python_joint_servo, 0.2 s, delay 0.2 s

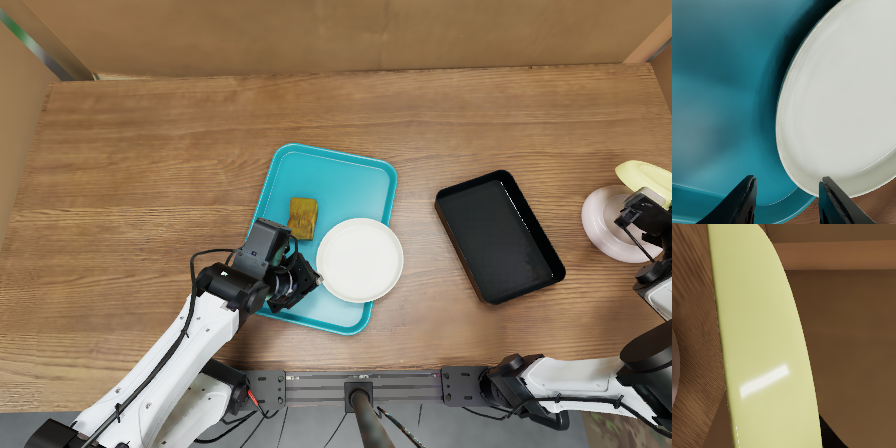R joints -56 98 42 37 -28 -96, 324 -584 163, 87 -43 -26, 21 -15 97, 14. L joints -24 68 34 -36 21 -60, 194 96 79, 15 -46 -88, 48 -74 47, 31. Camera 66 36 788, 33 1 -94, -2 -100 -2
right.servo_j([-0.977, 1.708, 0.731, 0.652, -0.487, -1.674])
right.gripper.move(0.014)
left.servo_j([-0.414, 1.188, 0.601, -0.636, 0.358, -1.042])
left.gripper.move(0.031)

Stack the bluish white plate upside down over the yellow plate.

right.servo_j([-1.007, 1.777, 0.732, 0.746, -0.506, -1.687])
right.gripper.move(0.000)
left.servo_j([-0.429, 1.229, 0.582, -0.595, 0.331, -1.069])
